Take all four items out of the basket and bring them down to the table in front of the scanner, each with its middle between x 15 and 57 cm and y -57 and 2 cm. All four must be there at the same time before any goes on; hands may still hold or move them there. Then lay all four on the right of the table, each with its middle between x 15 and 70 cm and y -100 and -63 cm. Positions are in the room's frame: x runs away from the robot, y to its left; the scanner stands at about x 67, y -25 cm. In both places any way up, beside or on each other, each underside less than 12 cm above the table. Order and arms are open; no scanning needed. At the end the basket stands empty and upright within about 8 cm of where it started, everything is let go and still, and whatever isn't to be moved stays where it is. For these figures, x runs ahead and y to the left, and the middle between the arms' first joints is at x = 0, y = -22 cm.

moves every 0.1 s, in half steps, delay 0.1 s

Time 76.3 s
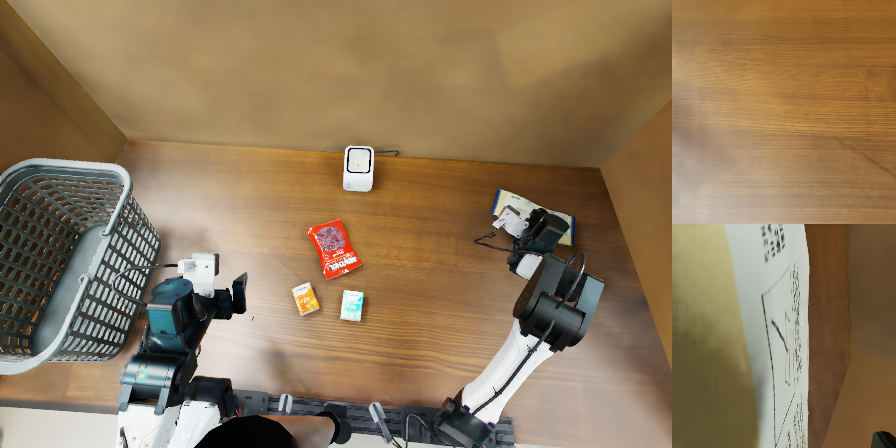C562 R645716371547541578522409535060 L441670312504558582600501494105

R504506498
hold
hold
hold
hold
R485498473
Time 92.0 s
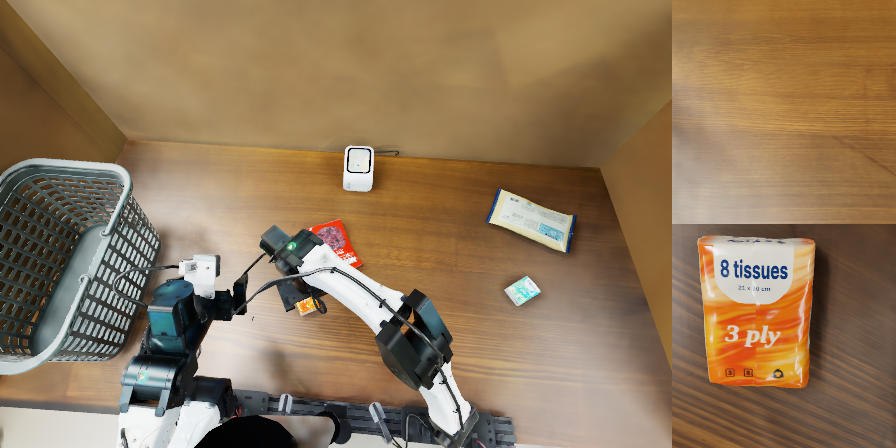C562 R484704309501600501591498540091 L441671312505557582600501494106

R490514501
R498512500
R500506502
hold
hold
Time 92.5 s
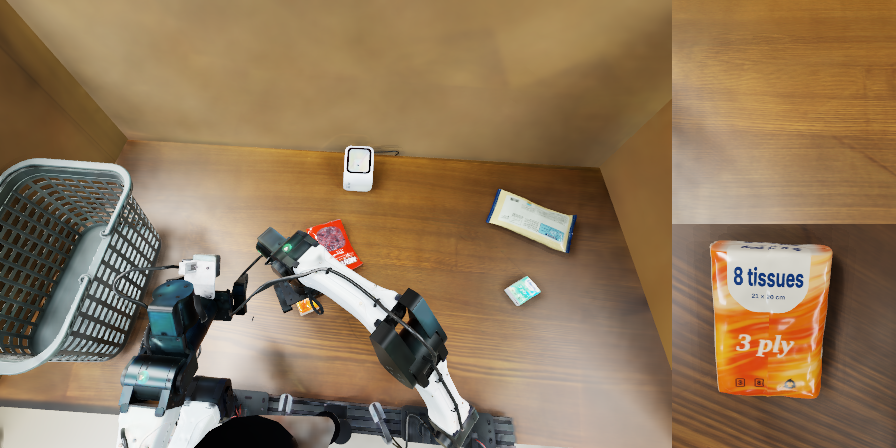C562 R483706309502600501591498541091 L441671312505557582600501494106

hold
hold
R491516511500504500500
R482532520500510500500
R484548520498512500500
R491552515498512498500
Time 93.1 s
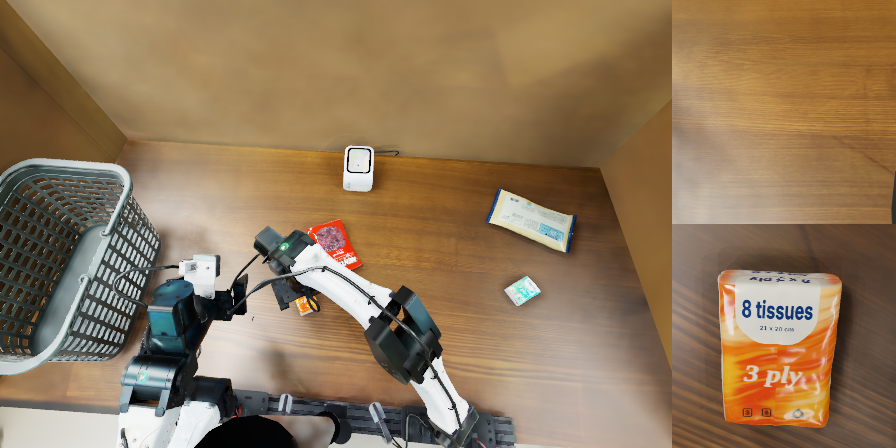C562 R480711311502600502591498540091 L441671312505557582600501494106

R497548510498510498500
R503546506498508500500
R506542501498508498500
R516542494494506497500
R521544490493506495500
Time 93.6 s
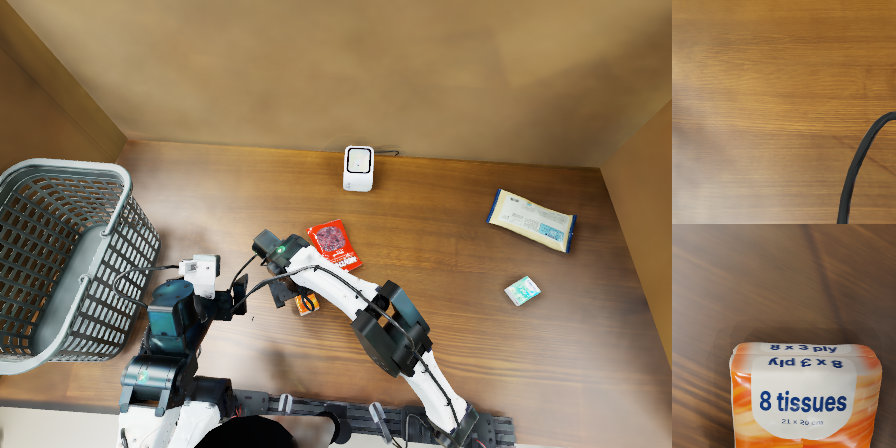C562 R477718314499600504592499539091 L441671312505557582600501494106

R521544490493506495500
R521532490493506493500
R521522490493506495500
R521516490493506495500
R519514490493506495500
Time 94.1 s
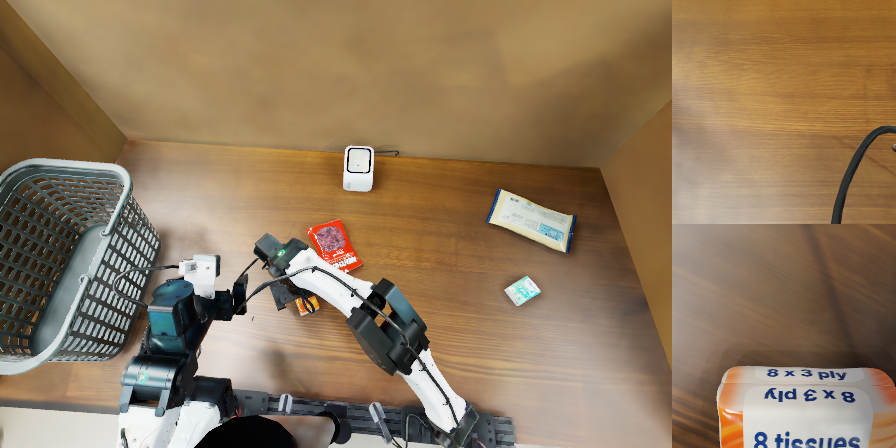C562 R477722314500600503592499539091 L441671312505557582600501494106

R519512492493506495500
R519512492494506497500
R517512492496506496500
R511508493496504496500
R504500498
hold
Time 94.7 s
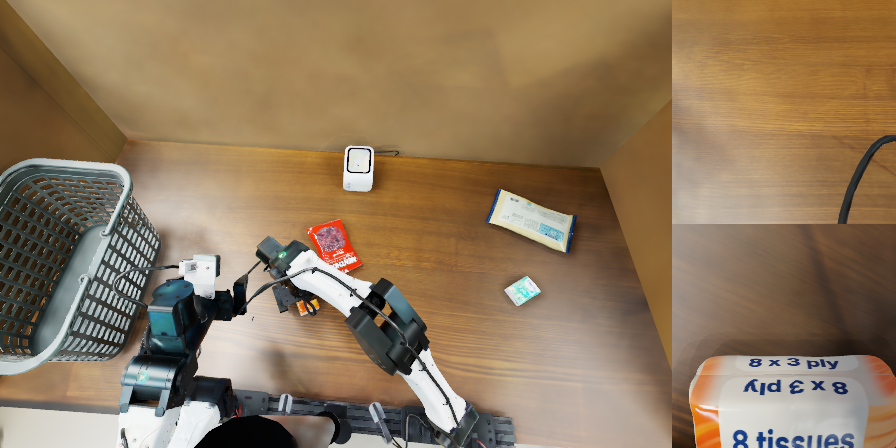C562 R479723312502600502593497537091 L441671312505557582600501494106

hold
R500498502500500502460
R500498502500500502460
R500498500500500500460
R500498498498498500460
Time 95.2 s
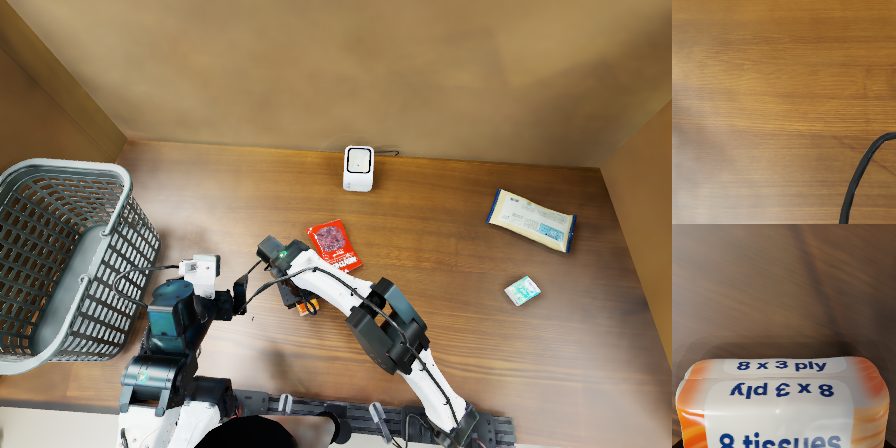C562 R479723313502600501593497536049 L441671312505557582600501494106

R498498500500498500460
R498500500500498502460
R498498500500500500460
R500464498
R498428500
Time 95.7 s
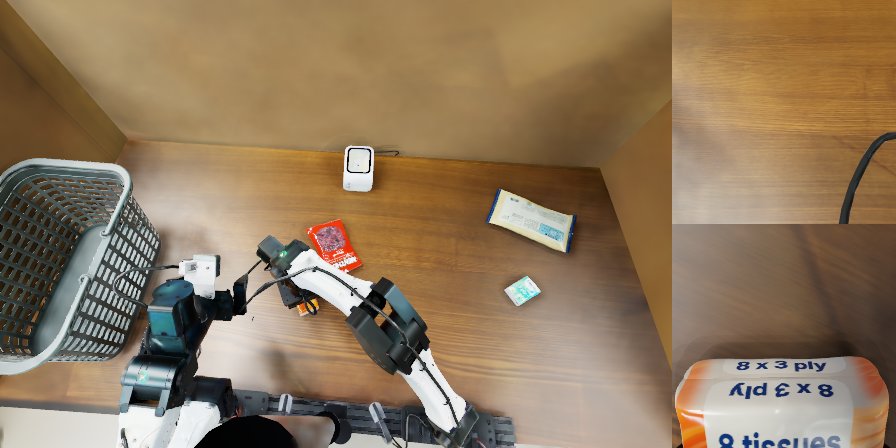C562 R480723312504600500593497536049 L441671312505557582600501494106

R517388504505506506490
R535360509509514509490
R587372504511530511490
R619398500513542513490
R648436490509550507490
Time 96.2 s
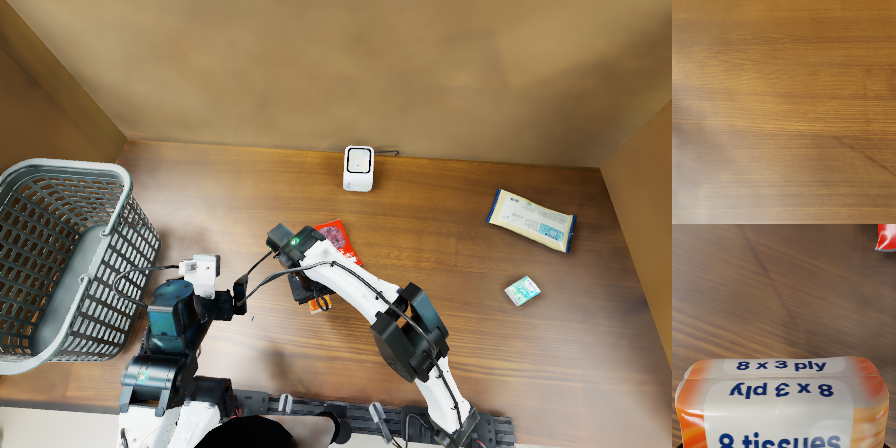C562 R495704310504600498597496525049 L441671312505557582600501494106

R653460485506552503490
R653470481506552503490
R651470481506550503490
R651470483508550503490
R651476483508548503490
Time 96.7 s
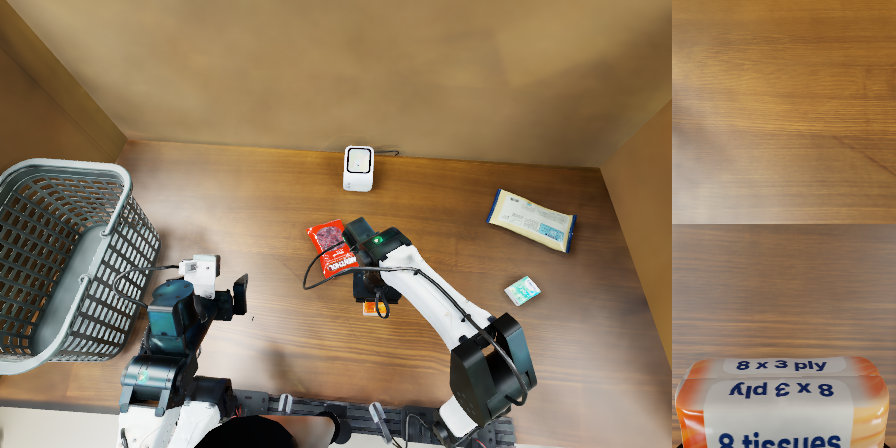C562 R529699306504600497599496487049 L441671312505557582600501494106

R653482481508546503490
R653486481506544501490
R651492481506540501490
R651496479506538499490
R652500475506536499490
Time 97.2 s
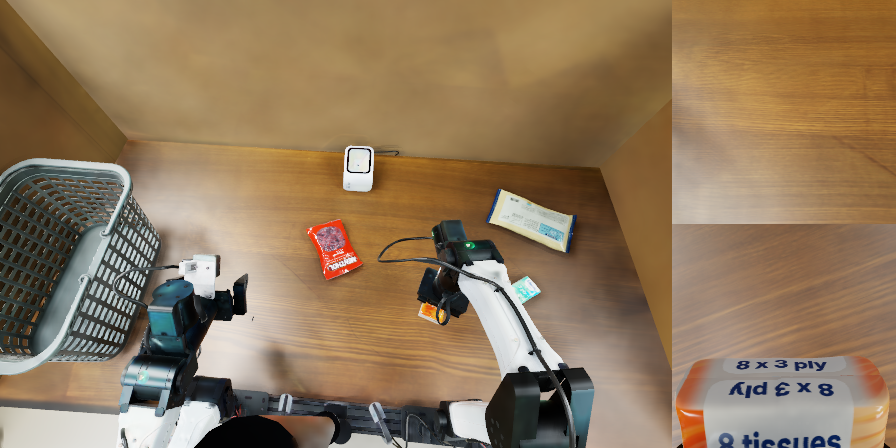C562 R563698302502600496586497449049 L441671312505557582600501494106

R652502477506536499490
R653506479506534497490
R651510481504534498490
R653514485502534498490
R660510492506534497490
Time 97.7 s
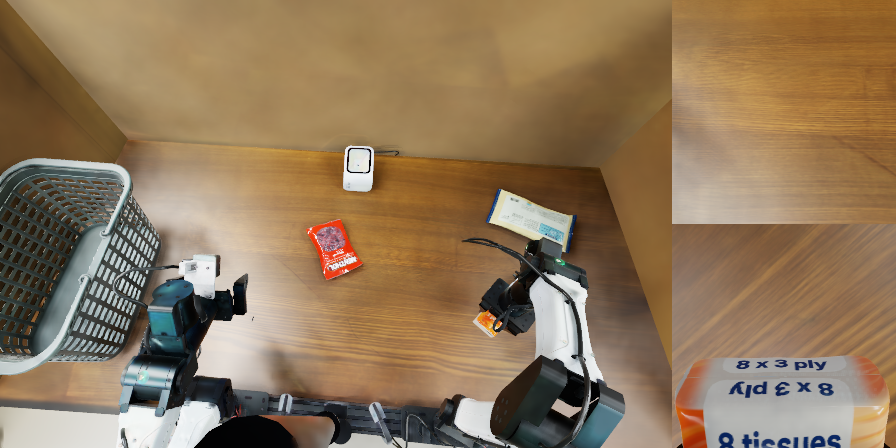C562 R596702296499600495563497423049 L441671312505557582600501494106

R642516498508532495490
R623528500506528495490
R579550504504514496490
R549566507504504496490
R519564506
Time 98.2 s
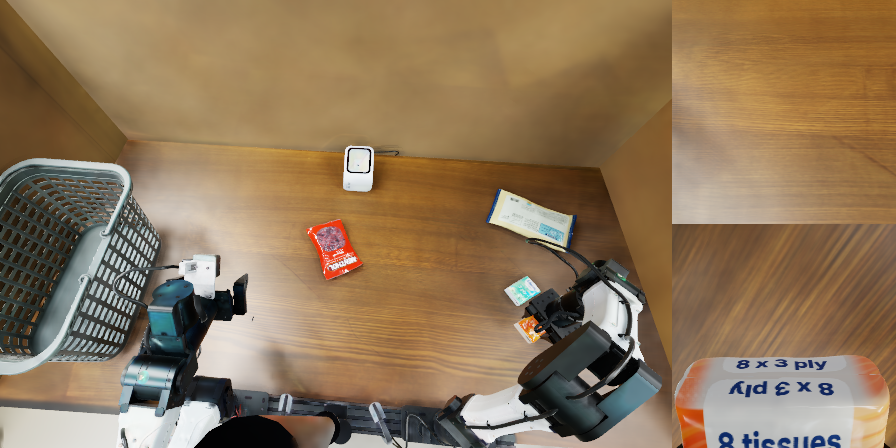C562 R620711296502600499546498411049 L441671312505557582600501494106

R500562496
R495550494
R498540496
R500526496
R500514496
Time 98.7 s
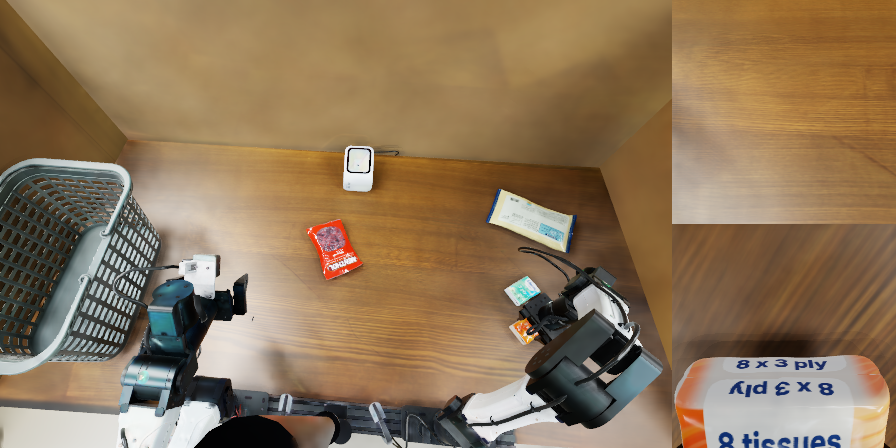C562 R620721295501600498547498412049 L441671312505557582600501494106

R500506498500498500540
R500504498500498500540
R500504498500498500535
R500504500500498500506
hold
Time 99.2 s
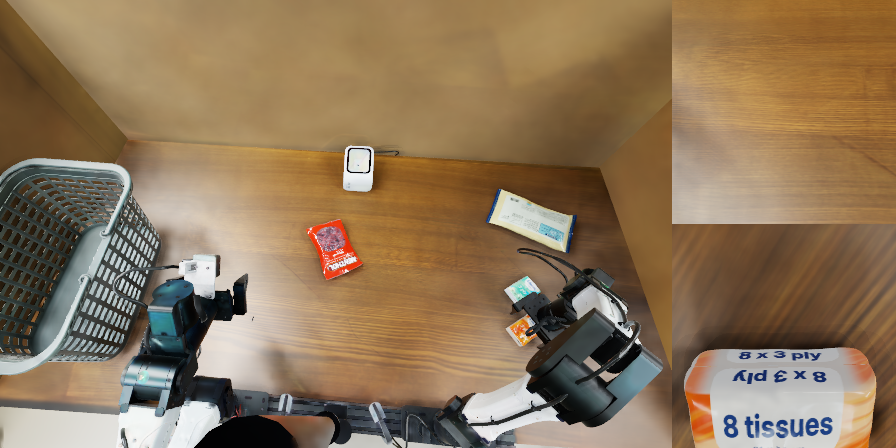C562 R620721295501600498547498412092 L441671312505557582600501494106

hold
hold
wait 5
R506476503
R511450509
R515414515
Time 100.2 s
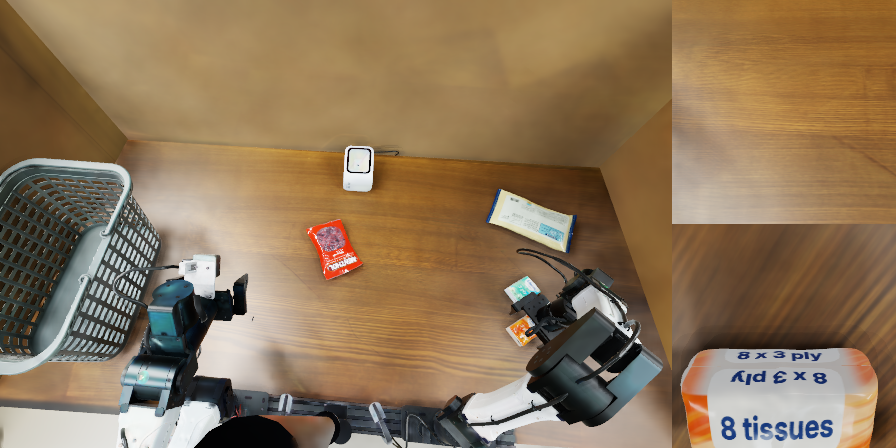C562 R619720294498600496548497412092 L441671312505557582600501494106

R522388520507500493500
R485382532511488489500
R448378543517478486500
R402406562519464488506
R376438572519456488506
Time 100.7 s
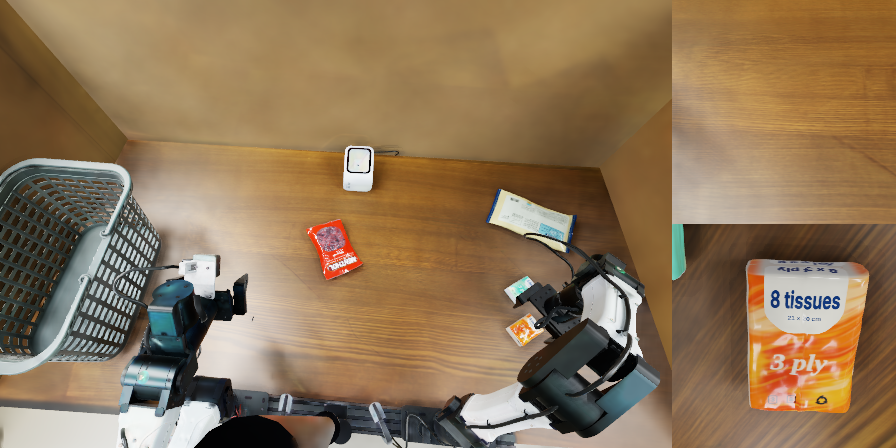C562 R612703299501600498557498418094 L441671312505557582600501494106

R356466568515454492506
R349482559514456497500
R353482561516458496505
R353478559516458496500
R351480559516460496505
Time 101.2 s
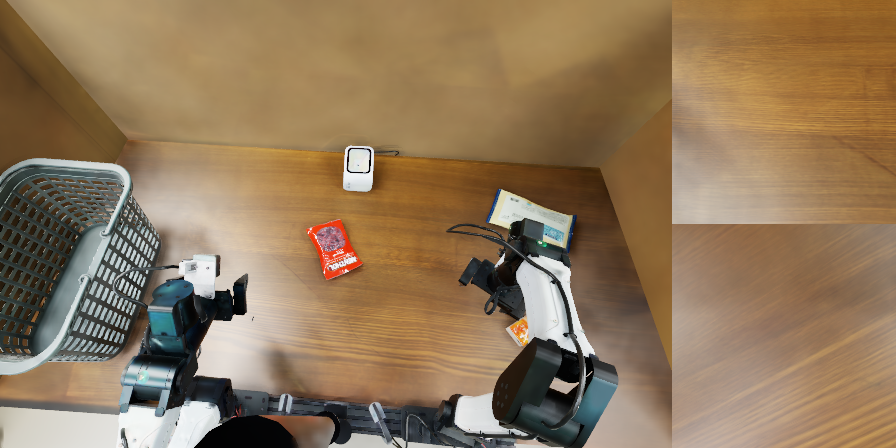C562 R580701312502600506584501445103 L441671312505557582600501494106

R351480559516460496500
R353482559514460497500
R356482564512460495500
R358484572512460495500
R359482574512458495500
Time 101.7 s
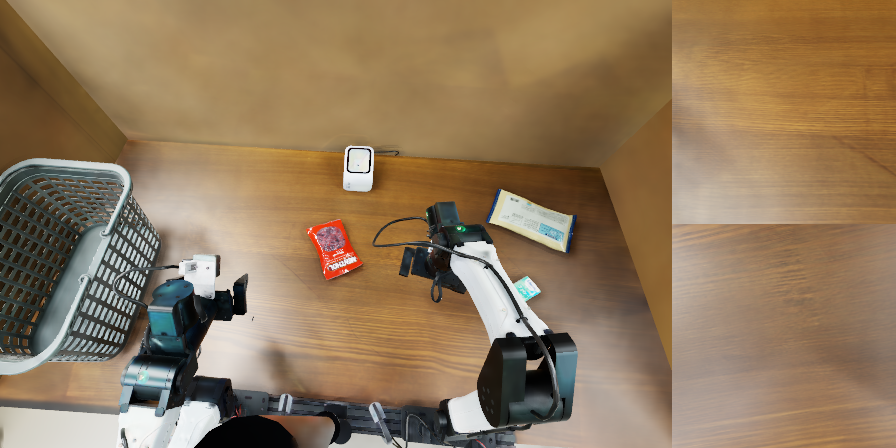C562 R548701323499599511598503478106 L441671312505557582600501494106

R357482574512458495500
R354484573511456493500
R354486569509454493500
R356486564509450493500
R368494563509450493500
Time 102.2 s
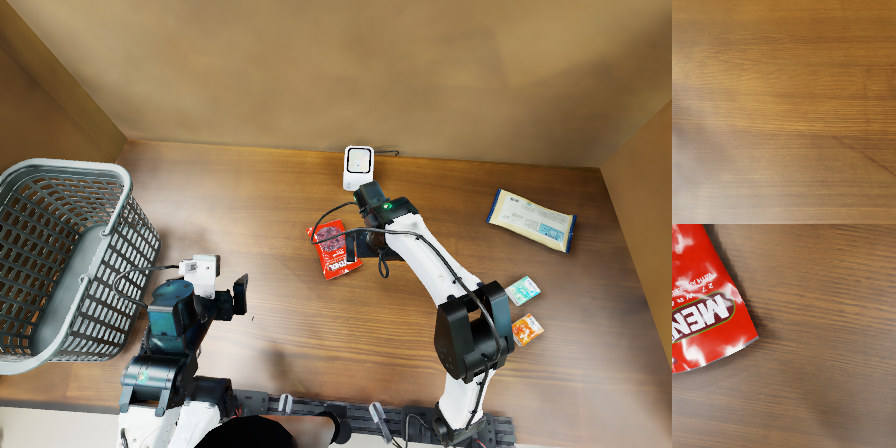C562 R517702337497599514599502510106 L441671312505557582600501494106

R377500560509450493500
R412520549510466495500
R441534538508480497500
R474520521506492497500
R484498520508496499500
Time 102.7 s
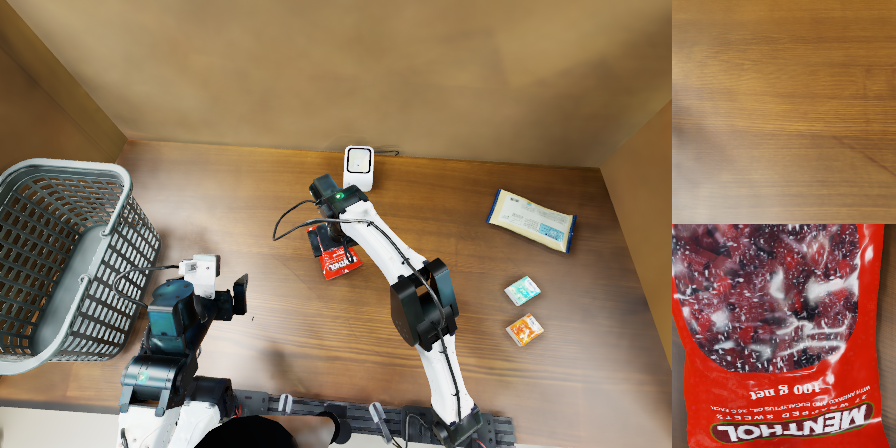C562 R501710344497599513595499530106 L441671312505557582600501494106

R485480514510498499500
R485478514510498501500
R487480511508498499500
R487480511508498499500
R491486507506498499500
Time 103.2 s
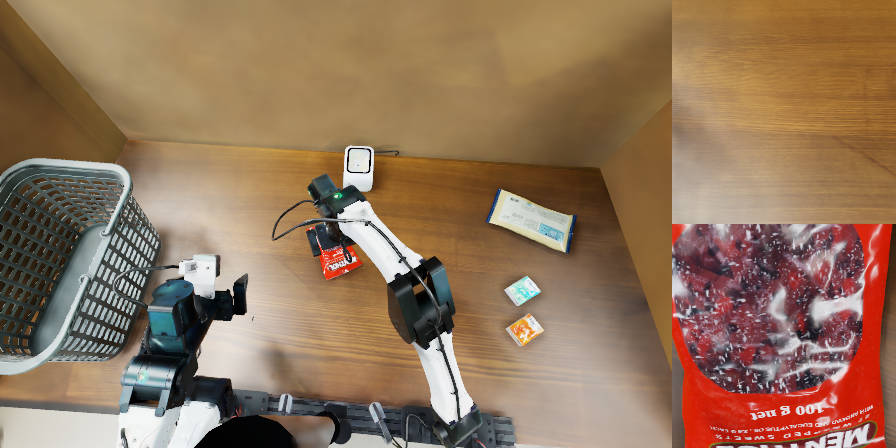C562 R499708346496599516595499531106 L441671312505557582600501494106

R496496500
hold
hold
hold
hold
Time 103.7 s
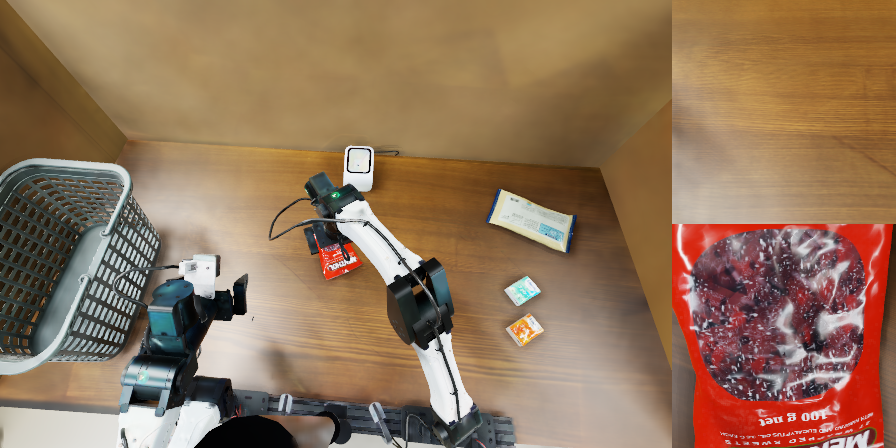C562 R499707347496598518595498532106 L441671312505557582600501494106

hold
R498514504500496500500
R499528508500492500500
R499538510498488500500
R499546512498486500500
R503546508496490500500
R505544506496494500500
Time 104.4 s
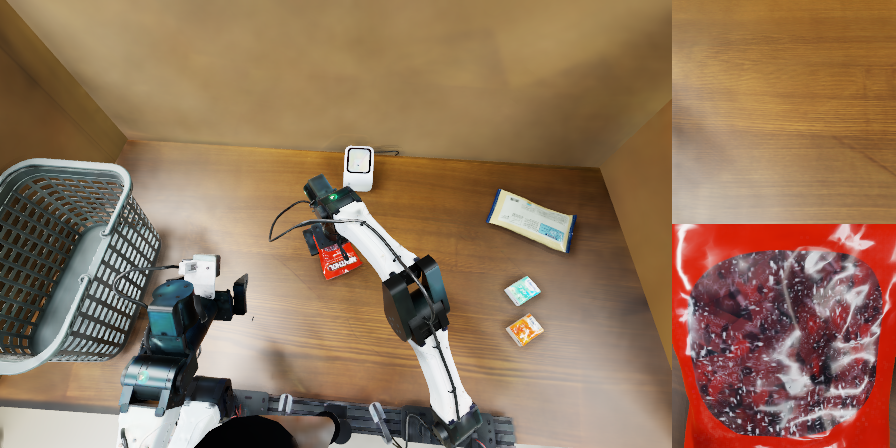C562 R498713349496598518593497538106 L441671312505557582600501494106

R504542500
R506546497
R509548493
R511550491494500501500
R511548491494500501500
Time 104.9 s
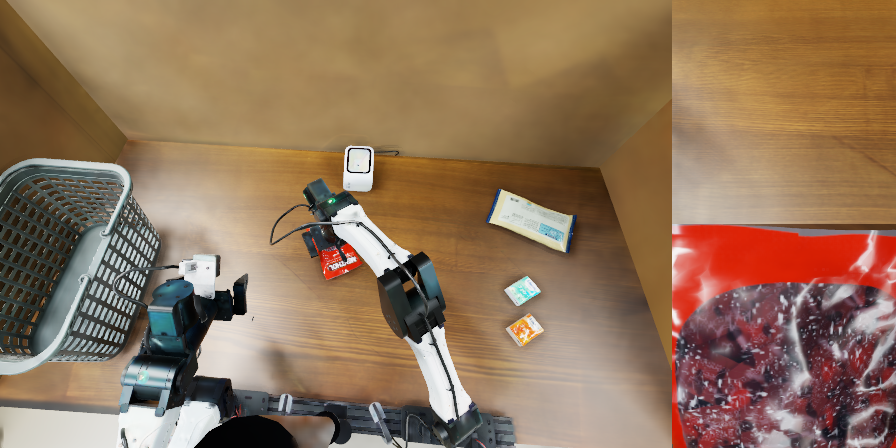C562 R497719350495598519592497539106 L441671312505557582600501494106

R511544489494502501500
R511536489494502501500
R511526491494502501500
R511520493494502501500
R509518493494502501500
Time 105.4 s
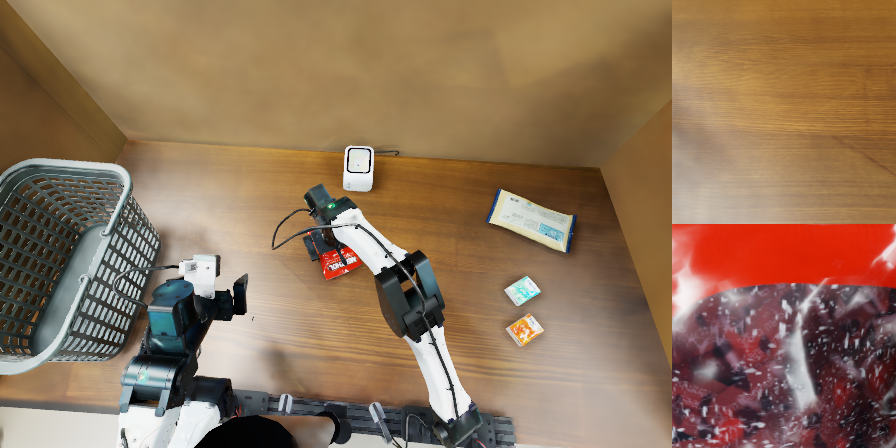C562 R497722350496598519592497540106 L441671312505557582600501494106

R509518493494502501500
R509514493
R507514491
R507512493
R504506498
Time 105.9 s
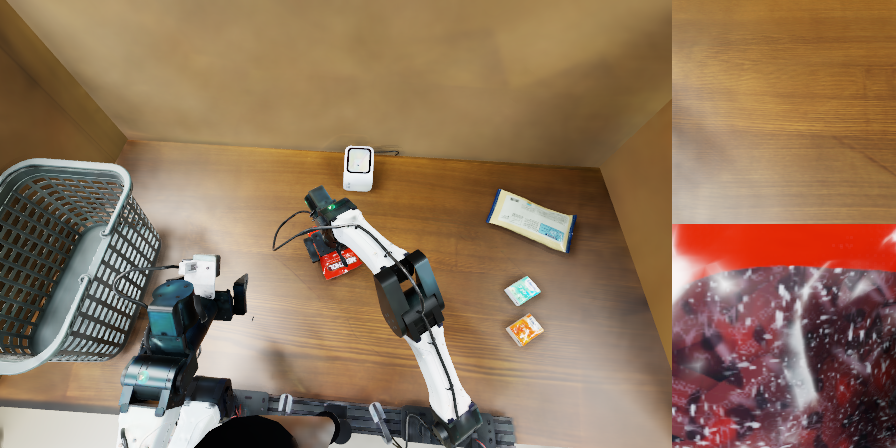C562 R498724349496599516592497540106 L441671312505557582600501494106

hold
hold
R502500502500500500460
R502500502500500500460
R502464502500500500460
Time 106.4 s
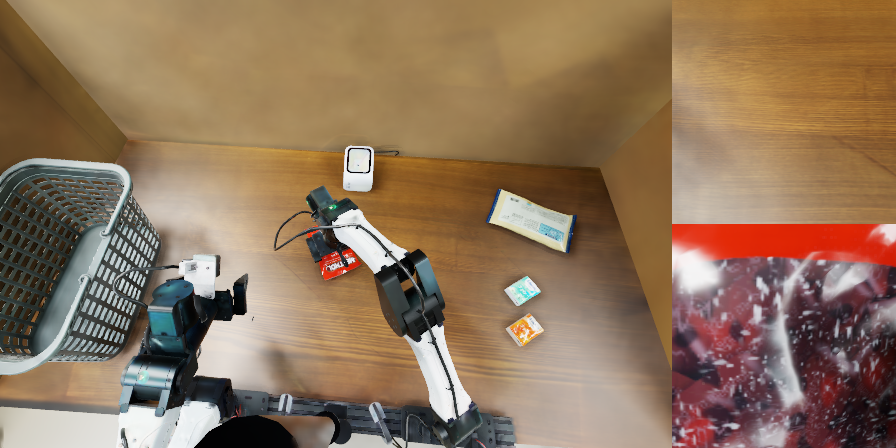C562 R498724349495599516592498539095 L441671312505557582600501494106

R502428502500500500460
R526386499504506502460
R541350510513512505490
R586356498515524507490
R618366496521536508490
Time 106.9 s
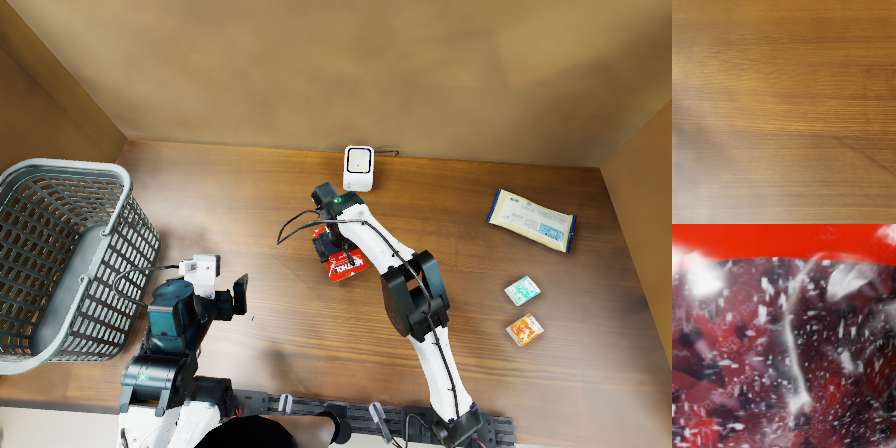C562 R506714344500600509594497535094 L441671312505557582600501494106

R645398482519542506490
R654428473512544503490
R653446467510542501490
R651446467510542501490
R650442469512542501490
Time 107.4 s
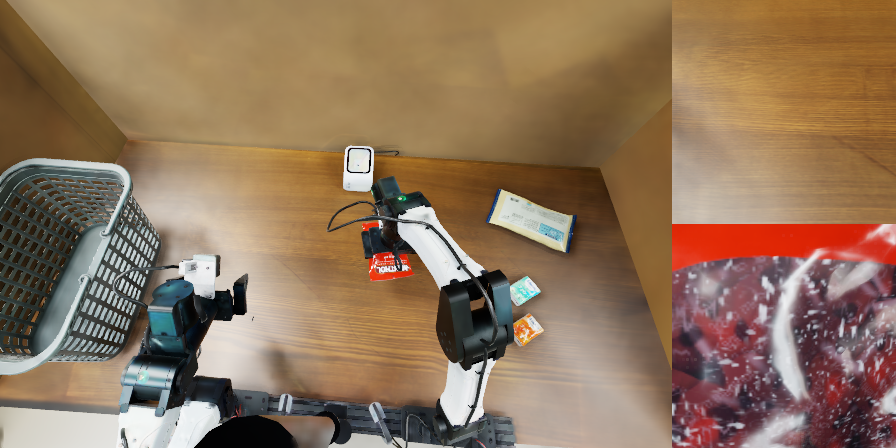C562 R539705337502599511600498505094 L441671312505557582600501494106

R650442471514540501490
R650450469514540499490
R650456467512538499490
R650460467512536497490
R650464467512534497490
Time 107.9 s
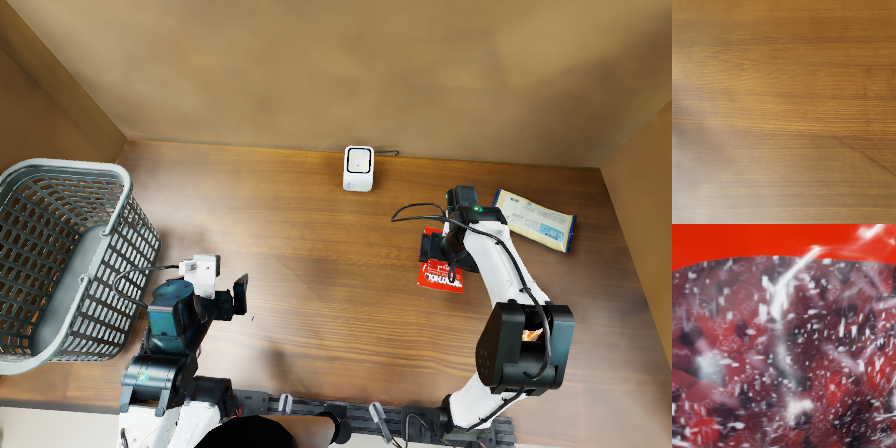C562 R573702330506599511596498472094 L441671312505557582600501494106

R650466467512532497490
R650470467512532497490
R648474467510532497490
R648476469510532495490
R650482477510532495490
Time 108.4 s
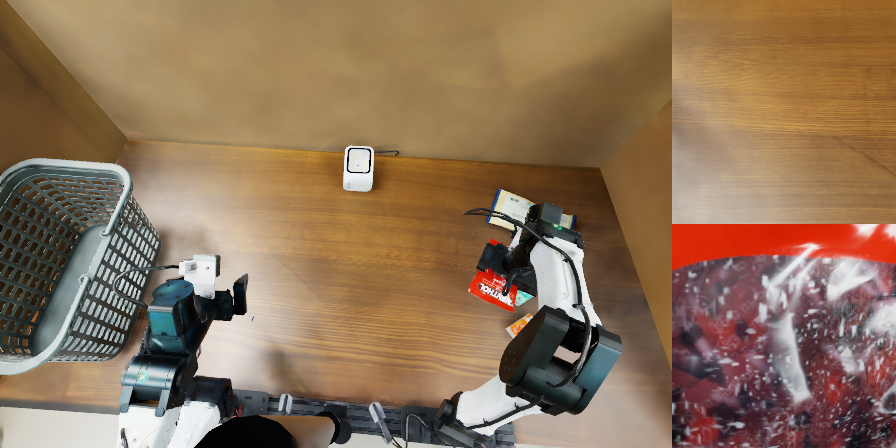C562 R606702320509599509583498445094 L441671312505557582600501494106

R655486481510532495490
R657488483508532495490
R659488482507532493490
R657488479507532493490
R656488475505534493490
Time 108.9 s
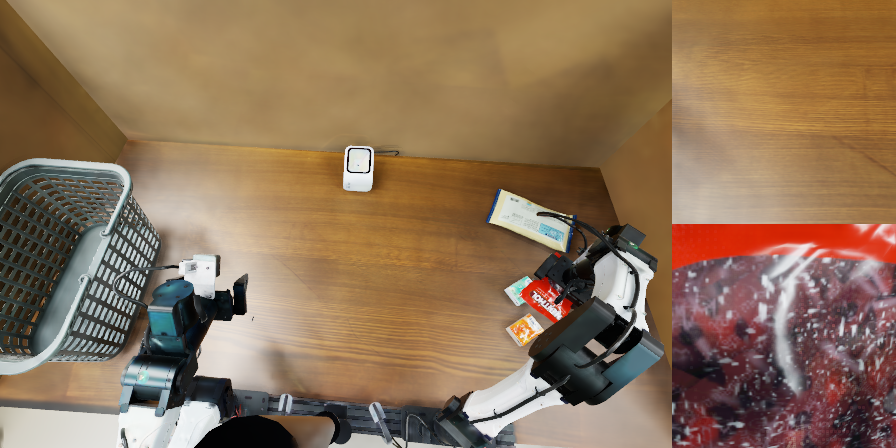C562 R640705313513599508565498424094 L441671312505557582600501494106

R637500479506532495490
R619512484505528493490
R574534493504518496490
R544550502504508496490
R523546508503504494490
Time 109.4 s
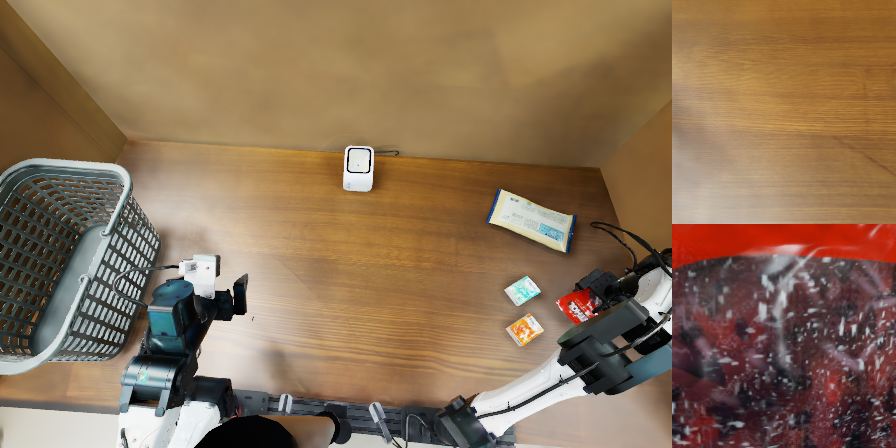C562 R661714308514599506551498414094 L441671312505557582600501494106

R507544505
R498536500
R500530500
R500514502
hold
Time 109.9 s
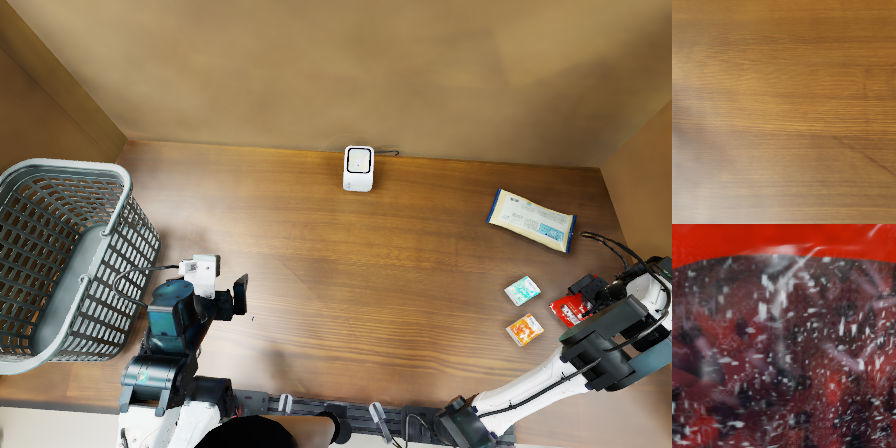C562 R662724308515599507551498414094 L441671312505557582600501494106

R502492504502502498514
R504490504502502498514
R502490504502502498512
R502490504
R502490504
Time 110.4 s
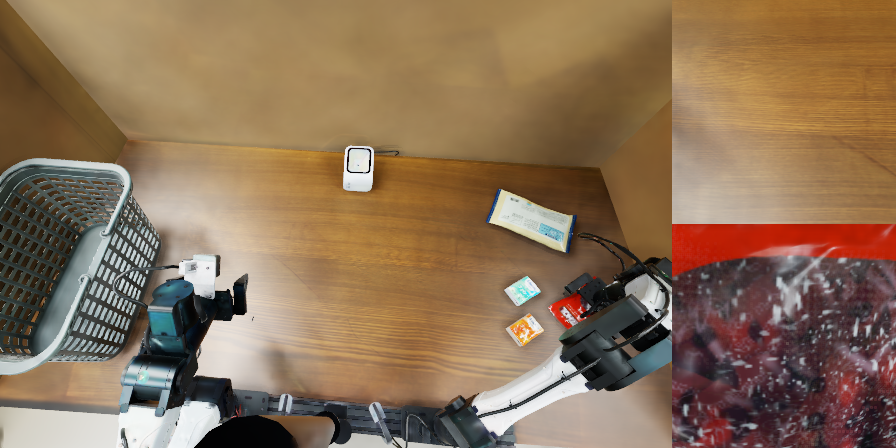C562 R662724308515599507550498414106 L441671312505557582600501494106

R502490504
R502490504
R504490504
R502492504
R504492504
R504492502
R504492502
R504492502
R504492502
R504492502
R502492502
R502492502
R504492502
R502492502
R509466507
R515442511
R513412509
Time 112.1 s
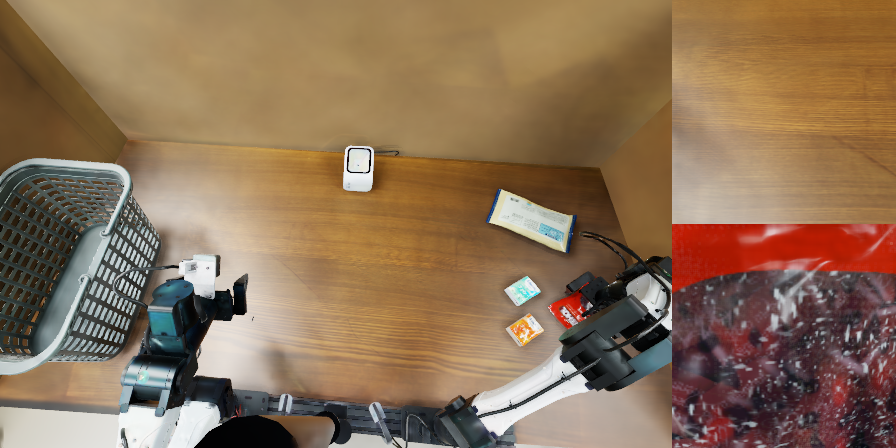C562 R663719309516598507550499413106 L441671312505557582600501494106

R506400501
R478386484504498496500
R459374472509498489500
R444392463509498489500
R438426460505498493500
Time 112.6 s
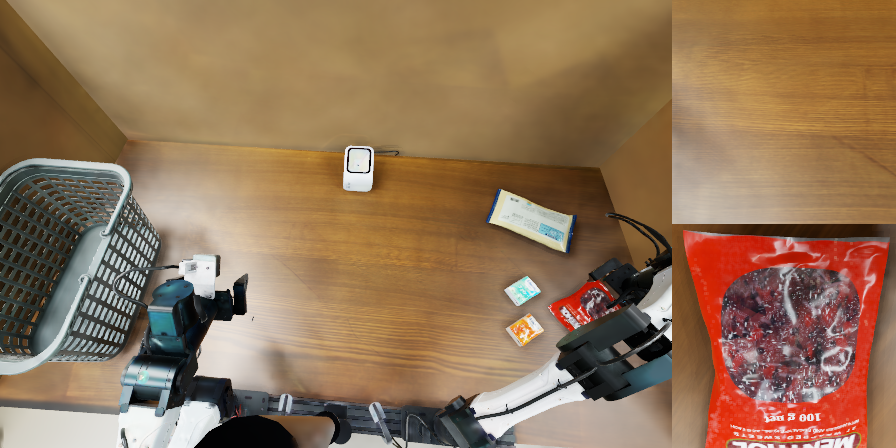C562 R660692307524596513550499413106 L441671312505557582600501494106

R453486468
R472524483495498511500
R485540489493500513500
R487538491493500513500
R487538491493500513500
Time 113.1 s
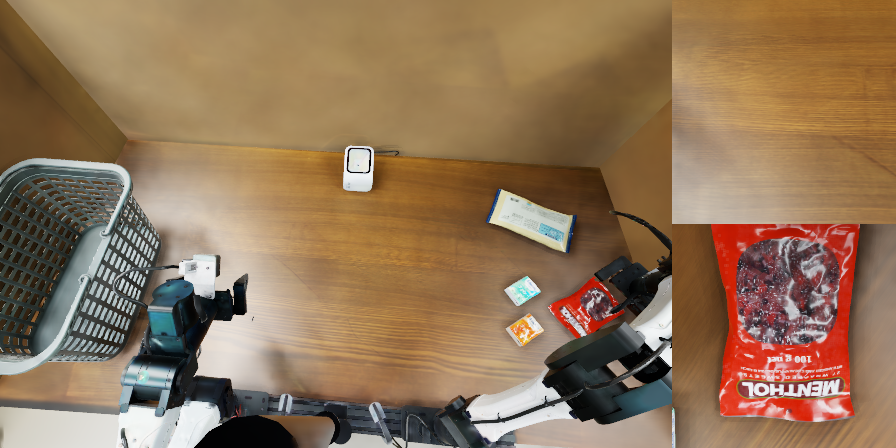C562 R656686304527595515550500413106 L441671312505557582600501494106

R487538491493500513500
R489538493495498511500
R493532495497498508500
R498524498497498506500
R500512500
hold
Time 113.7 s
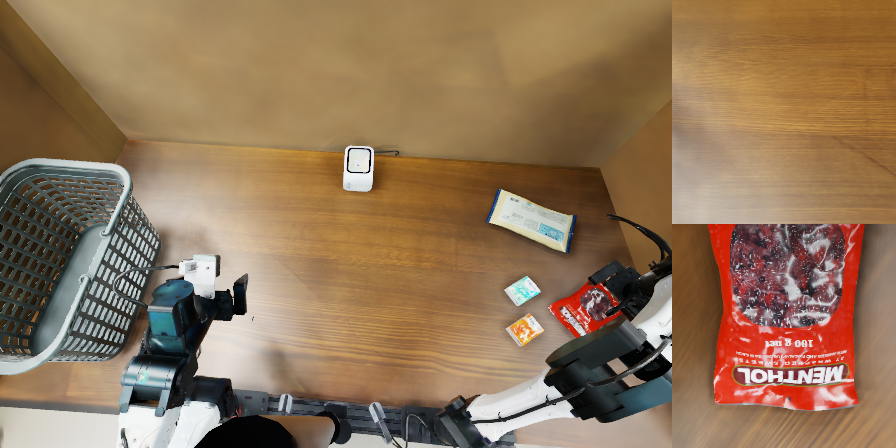C562 R654691303522597512550500413106 L441671312505557582600501494106

hold
hold
R502496500
R502496500
R502496500
hold
R502496502
R502496502
R502496502
R502496502
R502496502
R502496502
R502496502
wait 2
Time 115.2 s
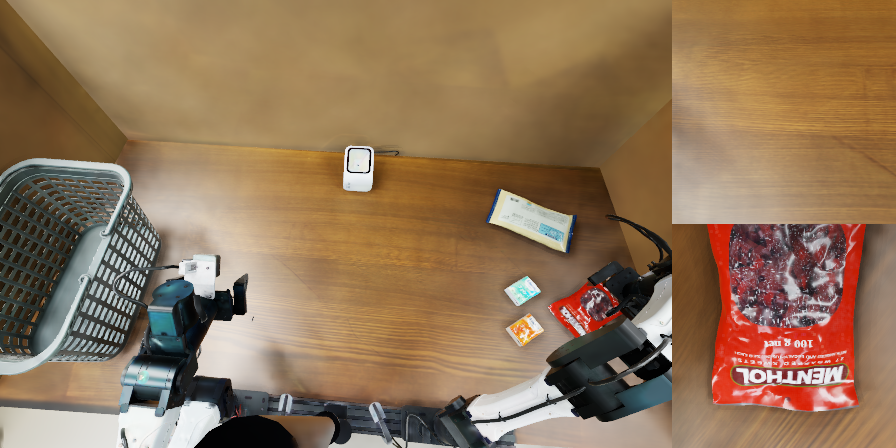C562 R654690303522597512551499414106 L441671312505557582600501494106

hold
hold
hold
hold
hold
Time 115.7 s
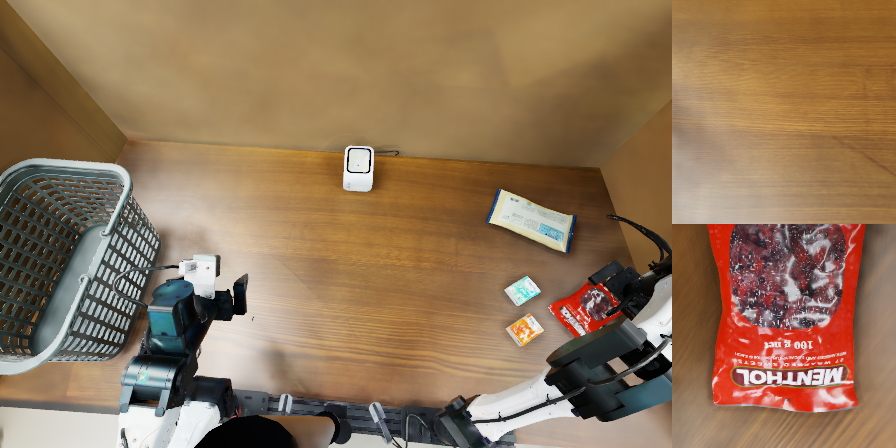C562 R654690303522597512551499414106 L441671312505557582600501494106

done
